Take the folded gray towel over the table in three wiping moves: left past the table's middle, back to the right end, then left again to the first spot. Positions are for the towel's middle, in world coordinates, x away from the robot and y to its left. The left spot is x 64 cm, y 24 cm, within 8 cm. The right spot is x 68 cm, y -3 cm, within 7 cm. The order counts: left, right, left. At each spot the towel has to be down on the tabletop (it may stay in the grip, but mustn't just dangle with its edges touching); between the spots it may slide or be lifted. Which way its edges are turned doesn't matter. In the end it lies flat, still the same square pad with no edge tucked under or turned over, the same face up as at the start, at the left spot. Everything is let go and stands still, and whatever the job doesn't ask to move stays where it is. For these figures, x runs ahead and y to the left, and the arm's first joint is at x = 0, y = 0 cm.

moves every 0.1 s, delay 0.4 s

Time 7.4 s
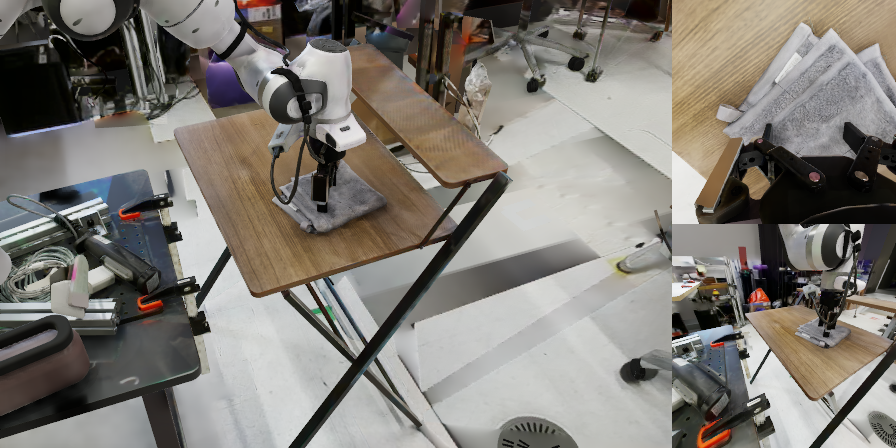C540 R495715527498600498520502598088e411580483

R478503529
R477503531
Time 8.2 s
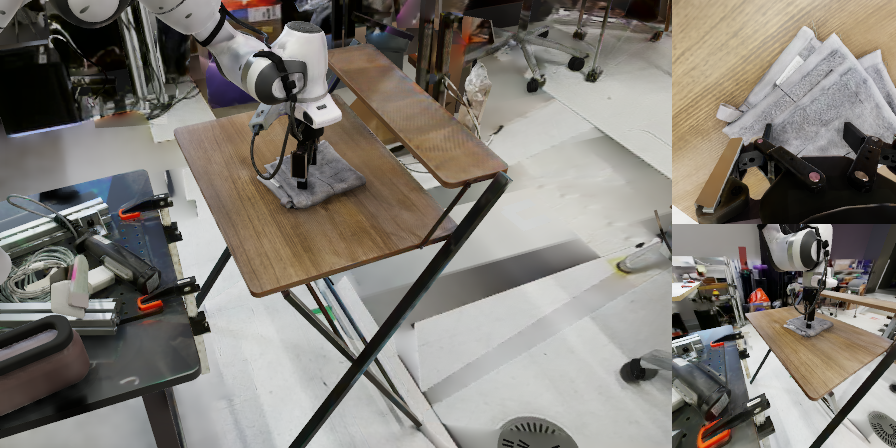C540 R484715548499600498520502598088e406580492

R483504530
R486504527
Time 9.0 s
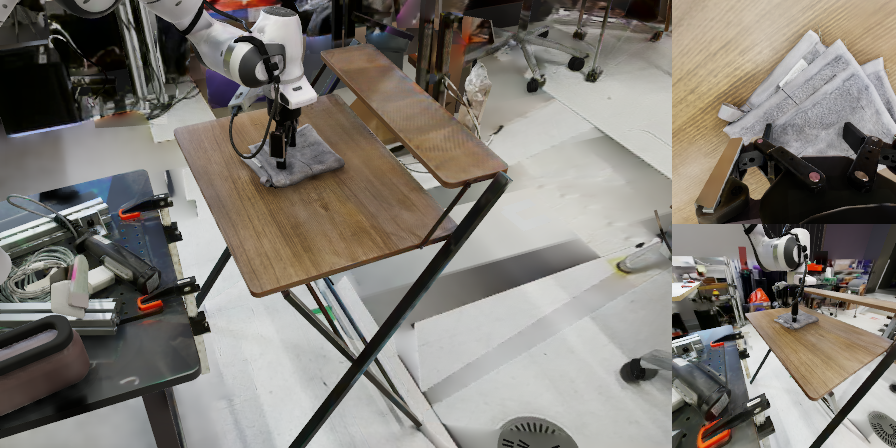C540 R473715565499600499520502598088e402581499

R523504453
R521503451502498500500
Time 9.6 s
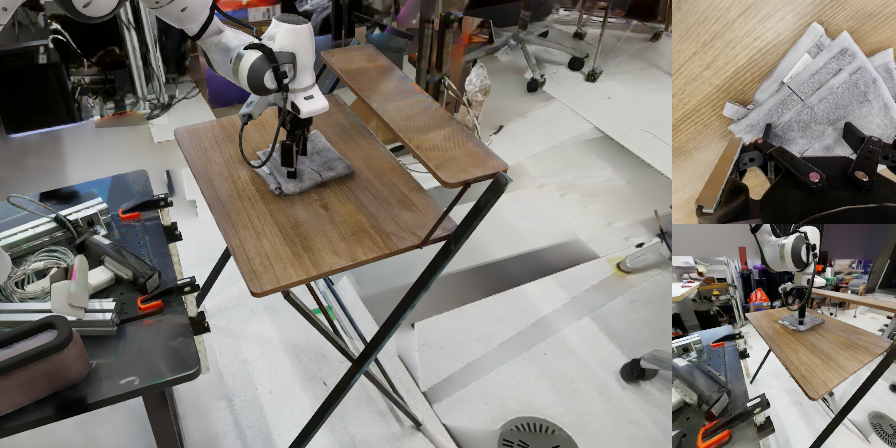C540 R482715552499600498522502597088e405581494

R515501451502498500500
R515501451502498500500
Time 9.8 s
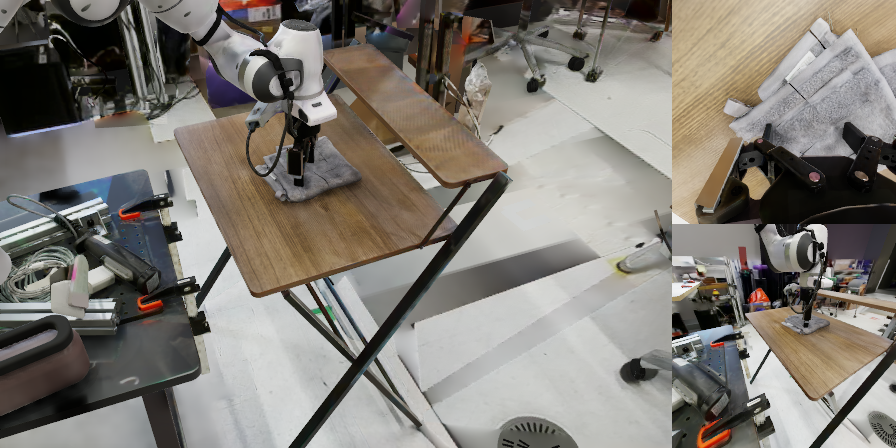C540 R486716545500600498523502597088e407581492

R514501452503498500500
R514502452503498500500
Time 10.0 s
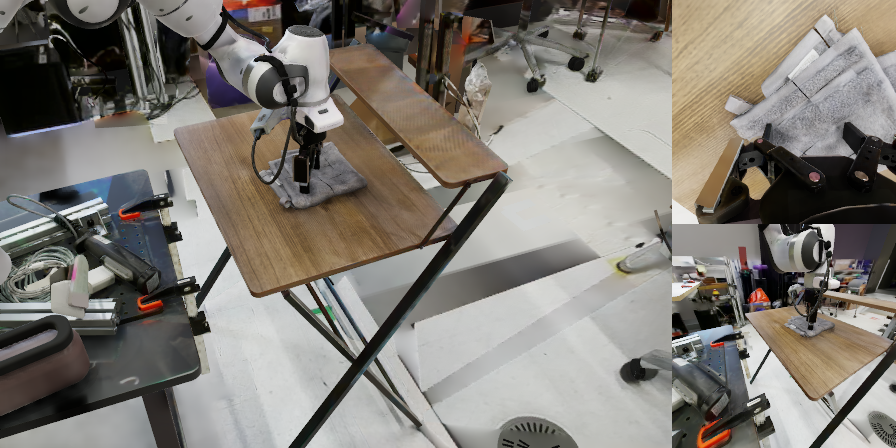C540 R488716540500600498522502597088e408580490

R514502452503498500500
R514502453503498500500
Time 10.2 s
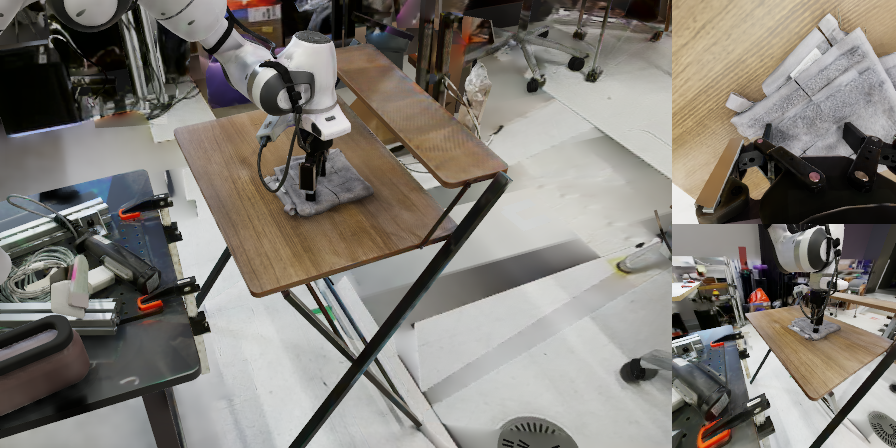C540 R492716532499600498522503597088e409580486

R514502454503498500500
R515502455503498500500
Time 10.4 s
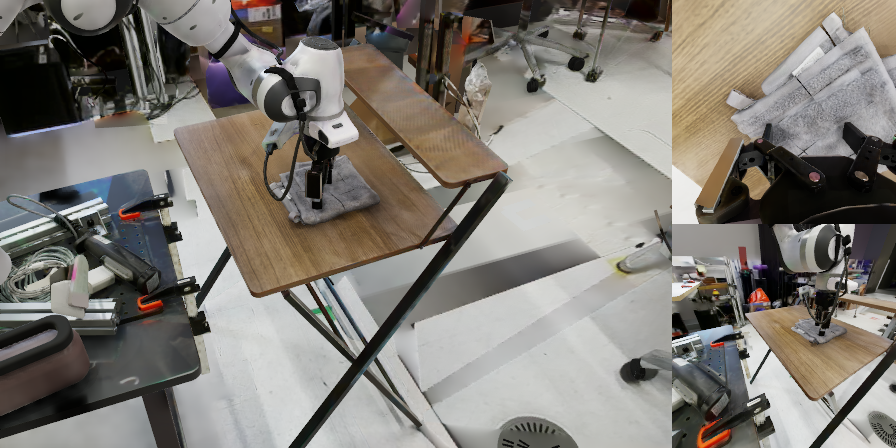C540 R495716525499600498522503597088e411580483

R516502456503498500500
R514502463503498500500
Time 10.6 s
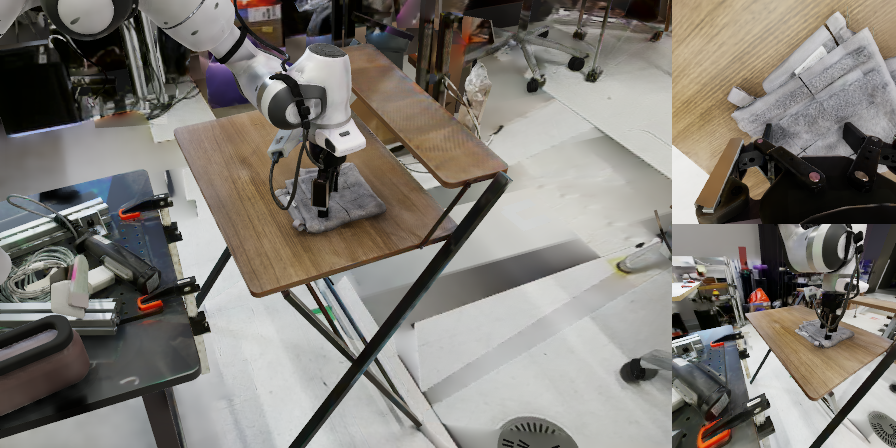C540 R498716518499600497522503598088e412580480

R512502470503498500500
R504503490503498500500
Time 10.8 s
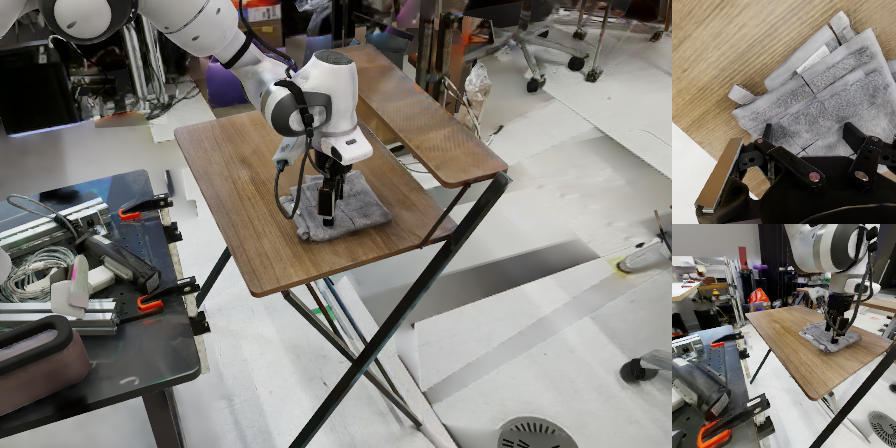C540 R501716511499600497522503598088e413580477

R497503507503498500500
R488504526503498500500
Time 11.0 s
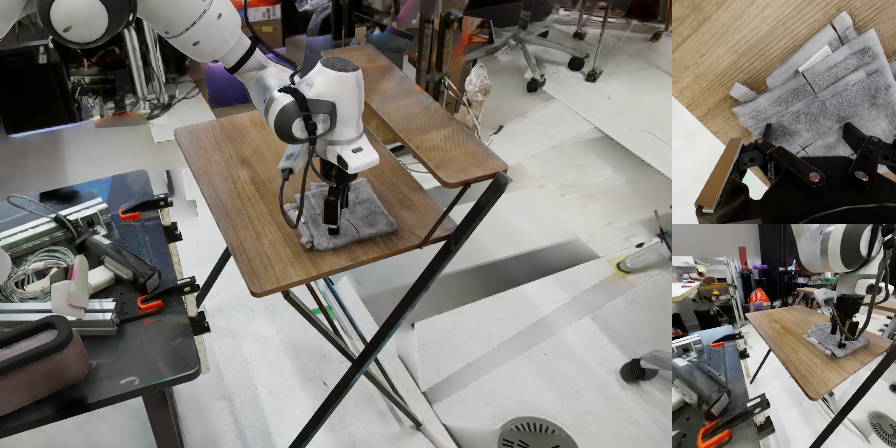C540 R504715504499600497522503598088e413580474

R481504539503499500500
R476504547503499500500
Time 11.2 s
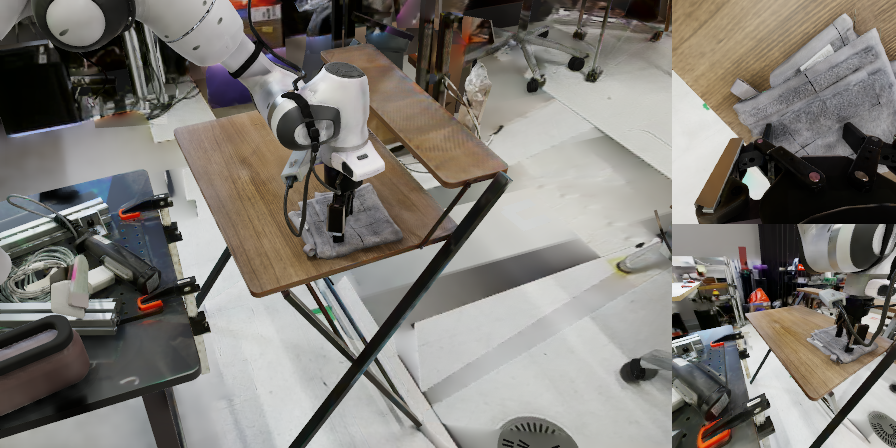C540 R505715500500600497522503598088e414580473

R473504550503500500500
R472503549503501500500
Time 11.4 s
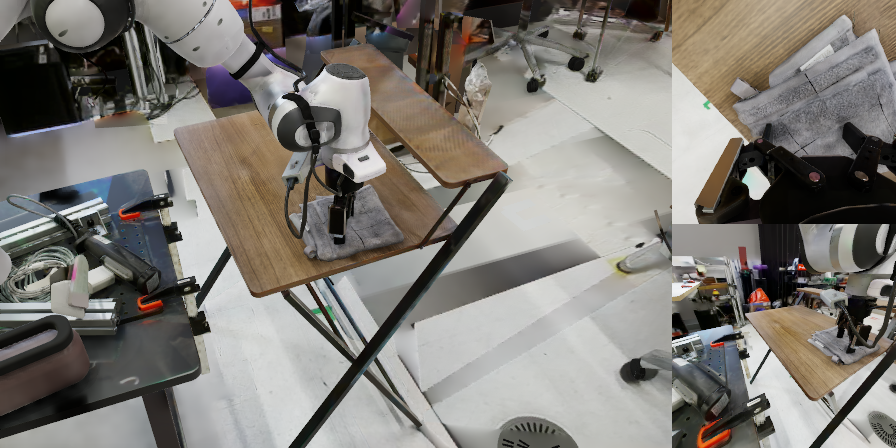C540 R505715502500600497521503598088e414580473

R471503546503501500500
R470503544503501500500
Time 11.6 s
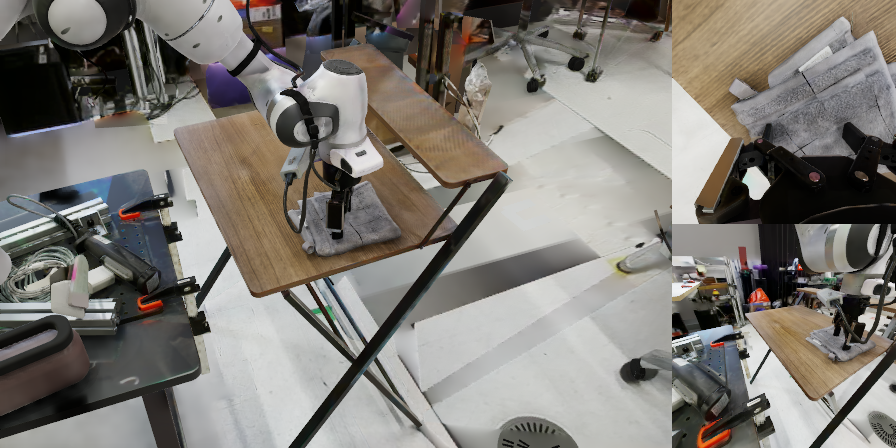C540 R503715508500600497520503598088e413580476

R469503544503501500500
R469503543503501500500
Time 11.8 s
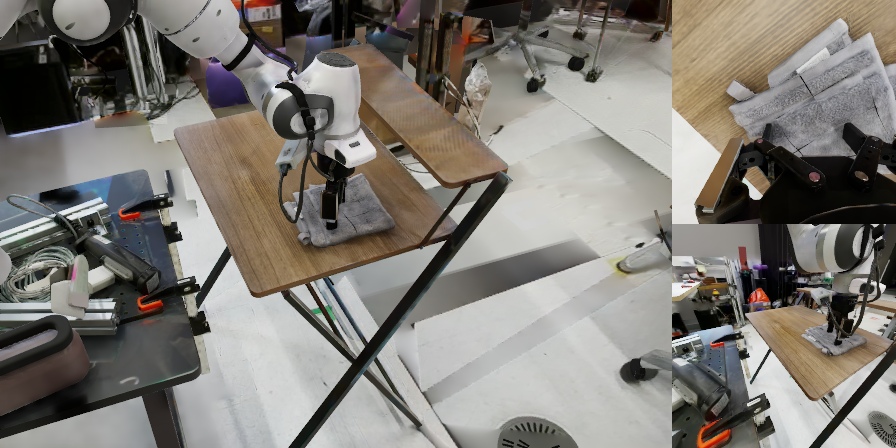C540 R500715514500600497519503598088e412580478

R468502544503501500500
R468502544503501500500
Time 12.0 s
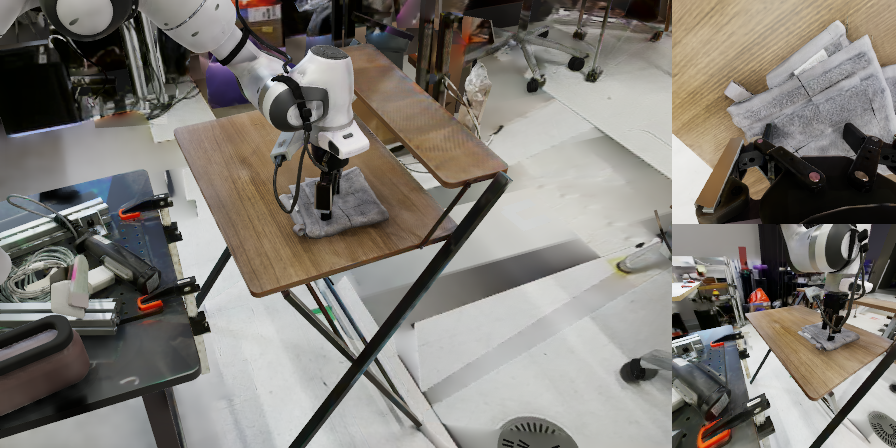C540 R497715522500600497519503598088e411580482

R468502543503501500500
R469502543503501500500
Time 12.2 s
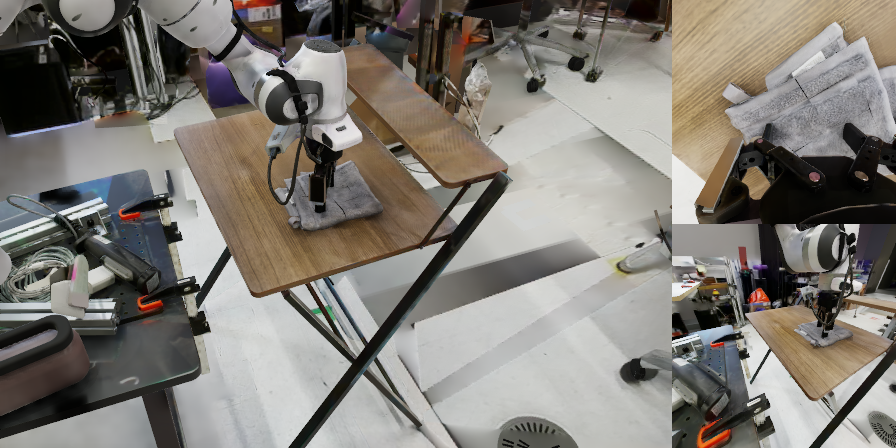C540 R494715527500600497519503598088e410580484

R470503543503501500500
R471503543503501500500
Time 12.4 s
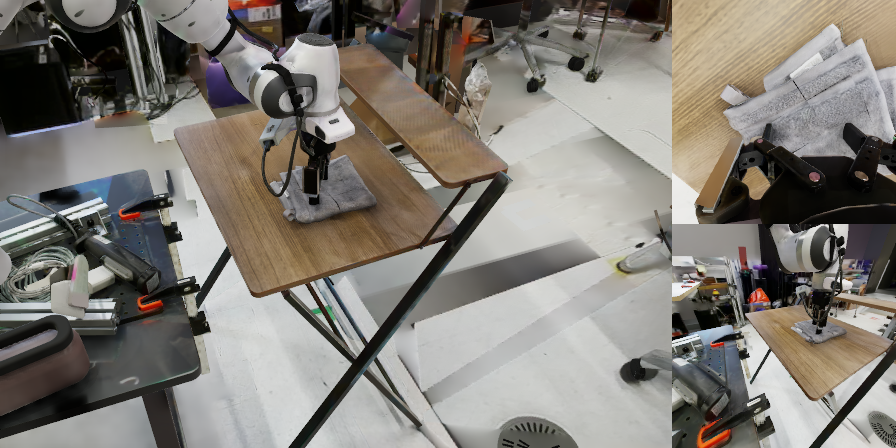C540 R490715535500600497519503598088e408580488

R472503544503501500500
R473503544
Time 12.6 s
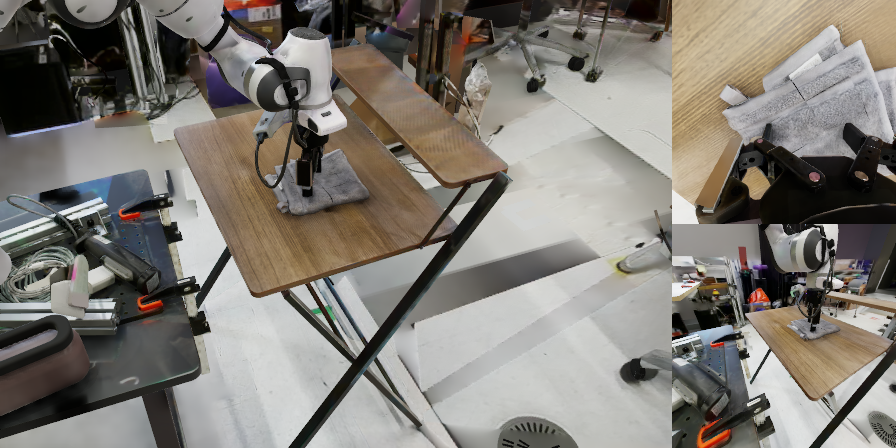C540 R487715542500600497519503598088e407580491

R475503545
R480504539
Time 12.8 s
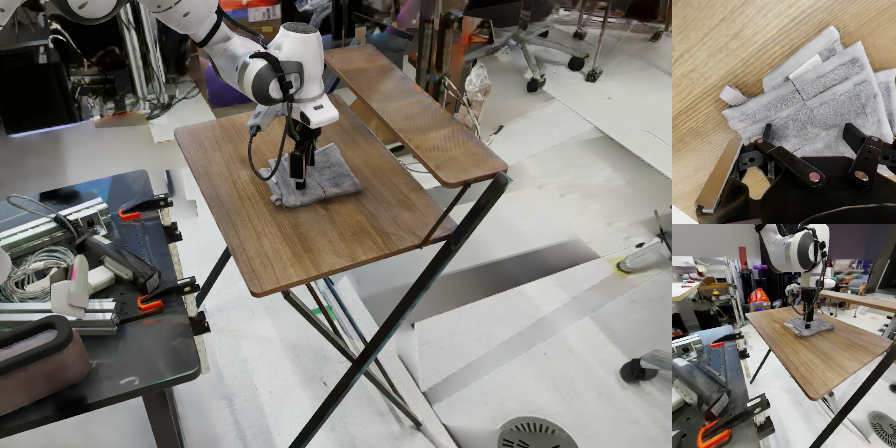C540 R483715548500600497519503598088e405580493

R485504532
R491497520
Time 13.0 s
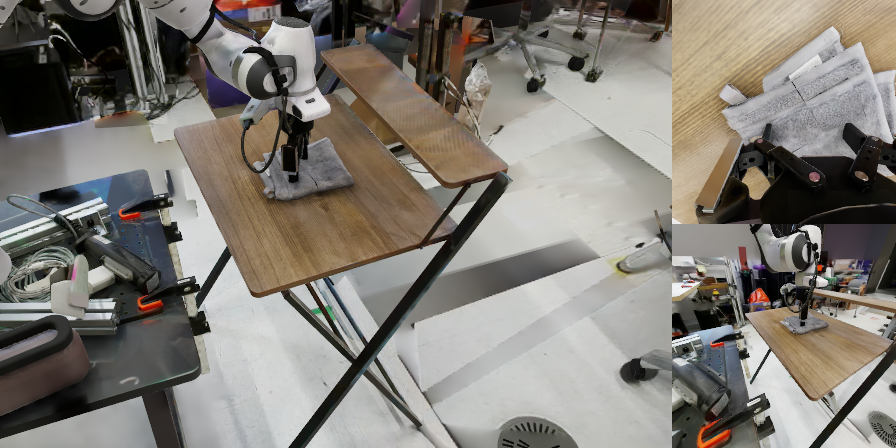C540 R479715555500600498519502598088e404580496

R496489510
R499470504
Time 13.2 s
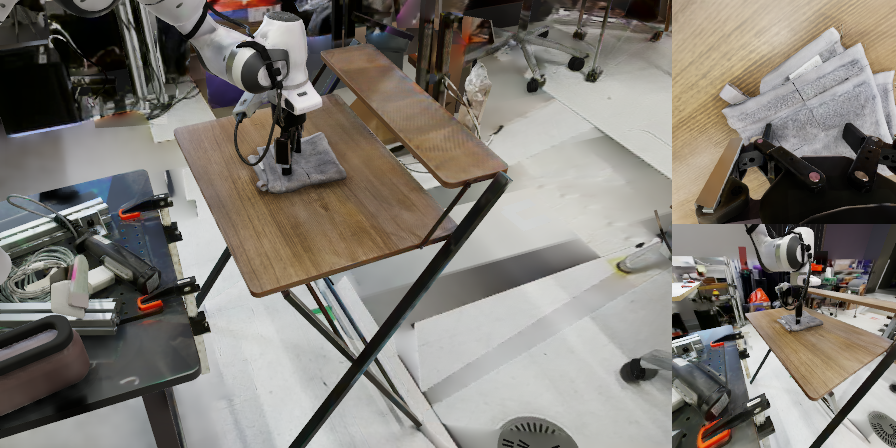C540 R475715561501600498519502598088e402580499

R499451501
R497438500
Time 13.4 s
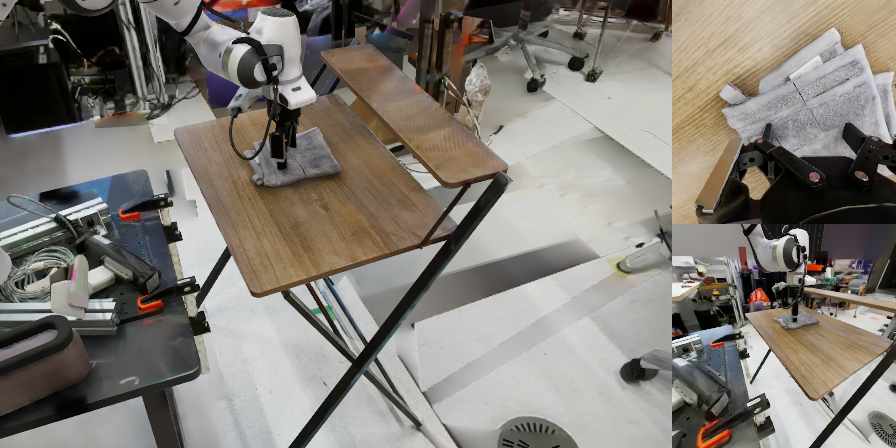C540 R473715565501600498519501598088e401581500

R494430499502501502500
R490448498502501503500
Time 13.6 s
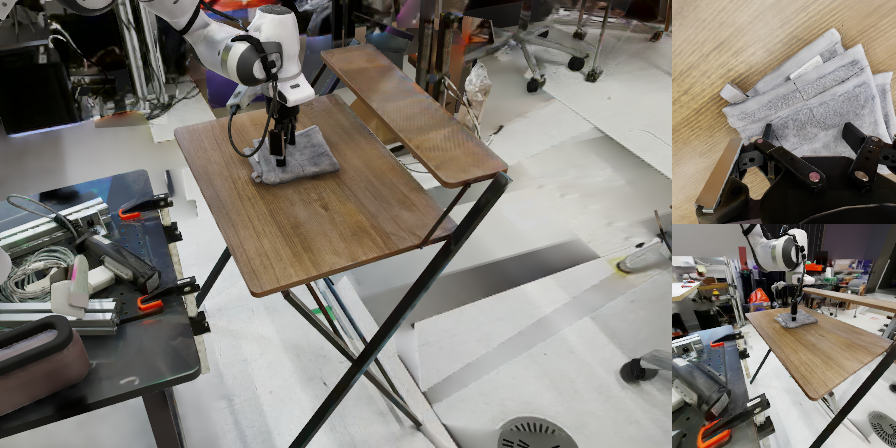C540 R474714566501600498519501598088e401580501

R487469497502501503500
R486489496503501504500
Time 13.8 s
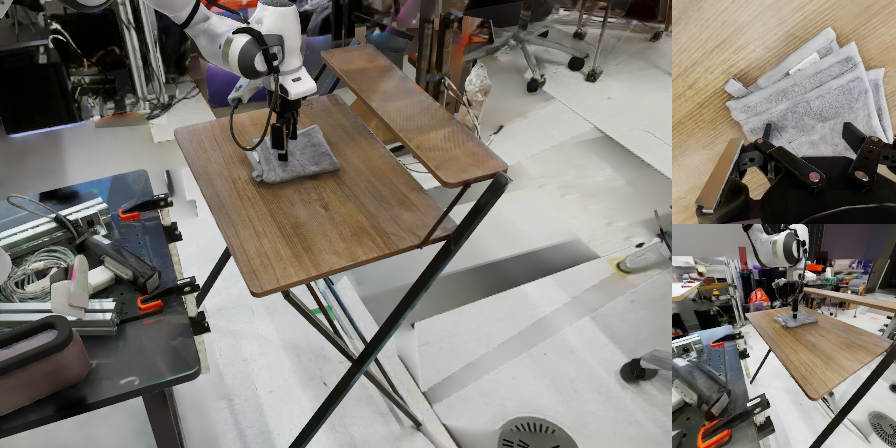C540 R475707566502600498519502598088e400577500

R486499497503501504500
R487502497503501504500
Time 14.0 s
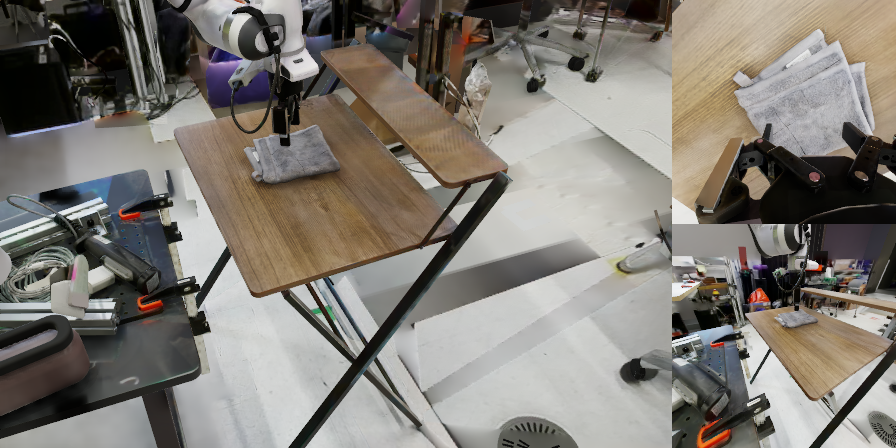C540 R476696567503600498520502598088e398573498

R489500499503501503500
R492497499503500502500
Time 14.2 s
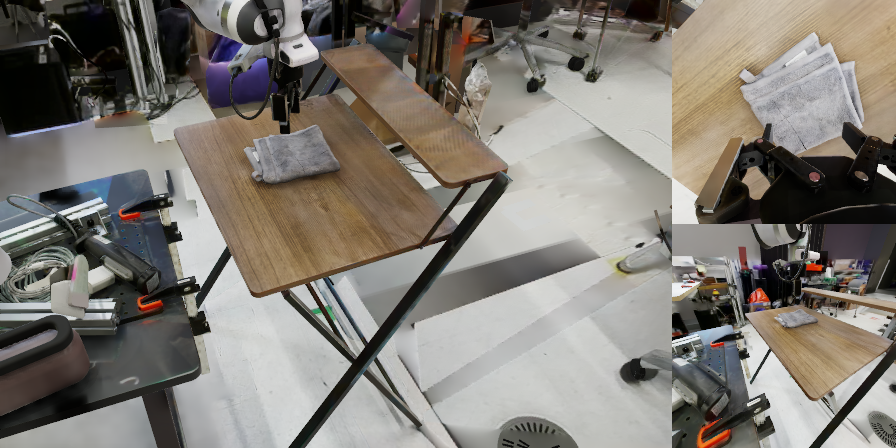C540 R476694567503600497520502598088e397571498

R495495500
R498495500
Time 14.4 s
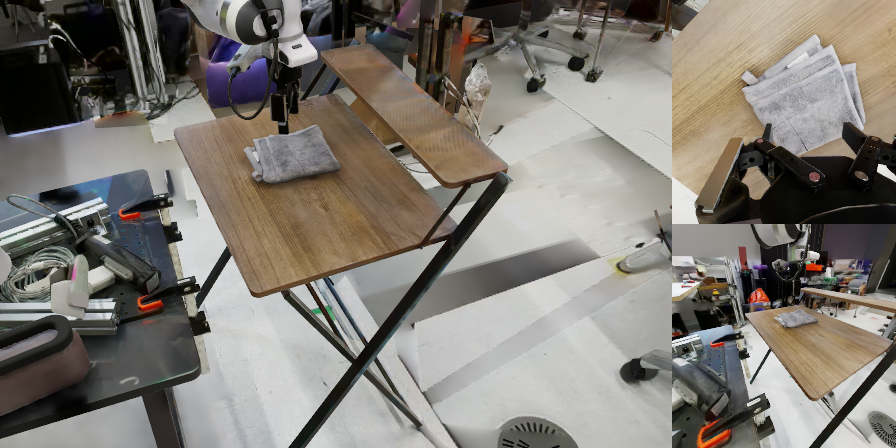C540 R475694566502600497520502598088e397571497

R500497501
hold
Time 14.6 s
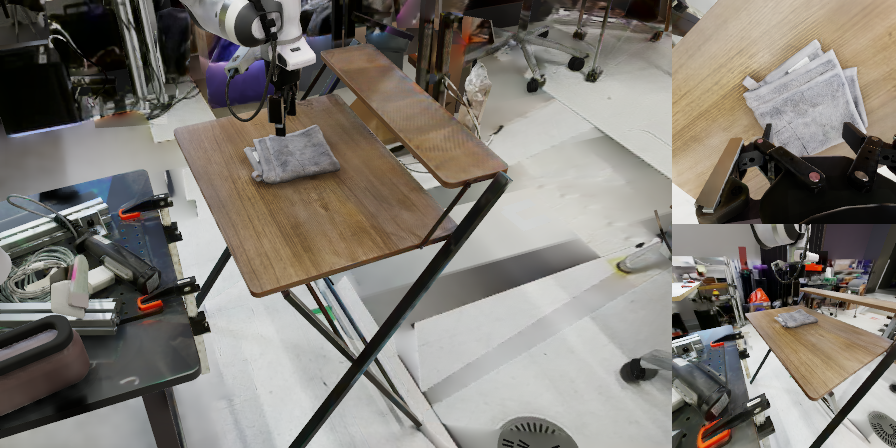C540 R473695566500600498521502598088e397570497

R501501501
R501502501
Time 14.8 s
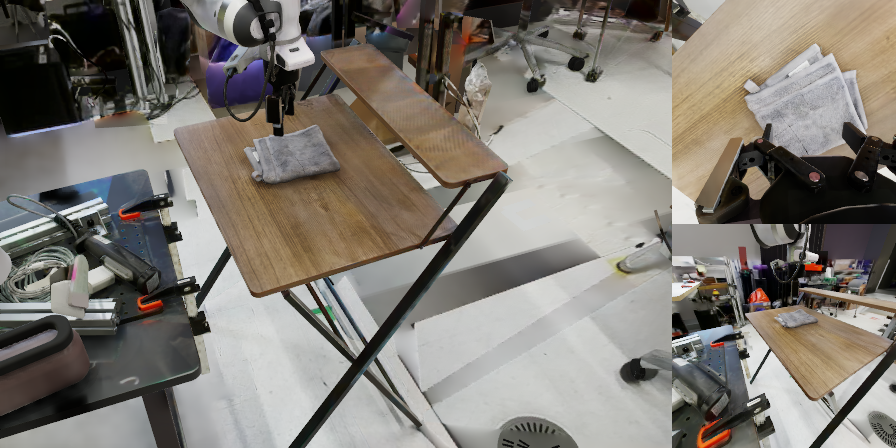C540 R473694566499600499521501598088e396569496

R501502501
R502501501
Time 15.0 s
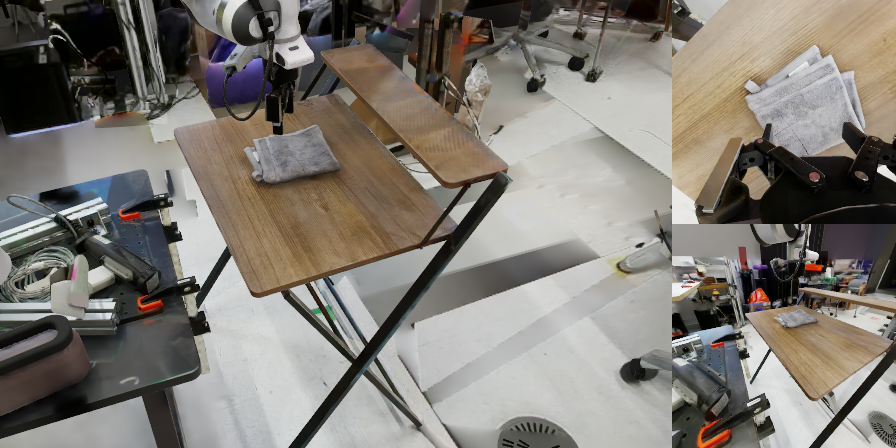C540 R473693566500600500521500598088e396569496

R502501501
R502501501
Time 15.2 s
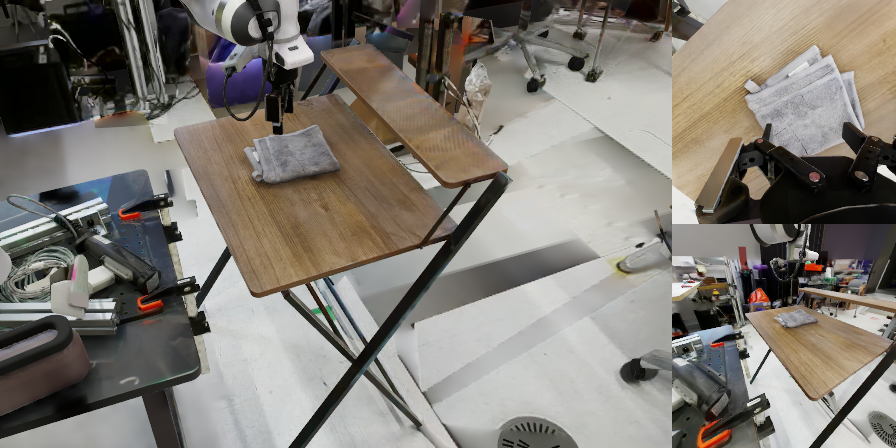C540 R473693566500600500520500598088e396569496

R502501501
R502501501
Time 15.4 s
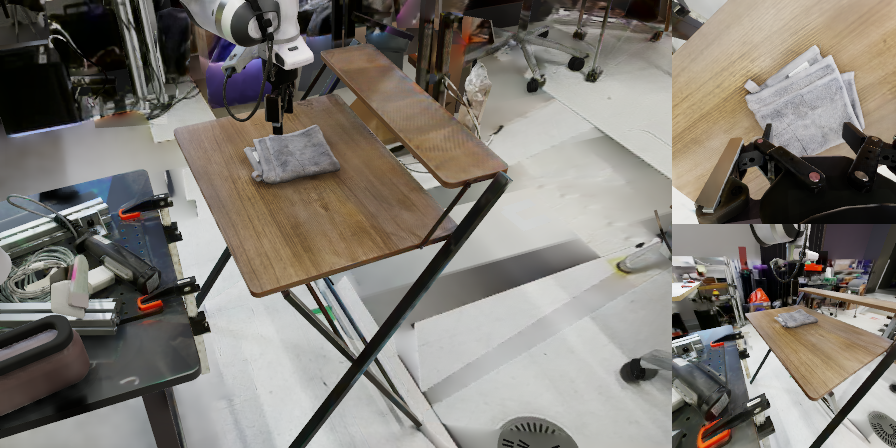C540 R473693566500600500520500598088e396569496

R502501501
R502501501
R502501501
R502501501
R502501501
R502501501
R501501501
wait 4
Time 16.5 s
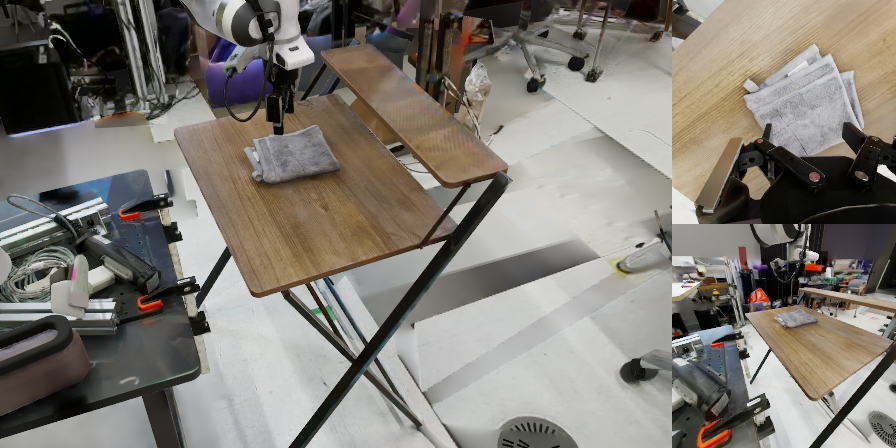C540 R473694566500600500520500598088e396569496

done
